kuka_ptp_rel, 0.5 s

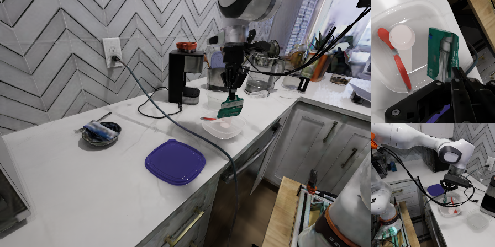R joints -15 -10 -7 -120 4 95 -76, 409 -143 169, -23 15 -96, -77 58 28, 2. Camera 210 435 408, 47 -70 -53, -81 -59 6

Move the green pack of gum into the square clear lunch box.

PTP_REL {A1 0.24, A2 -0.21, A3 -0.24, A4 -0.28, A5 0.05, A6 0.33, A7 0.13}
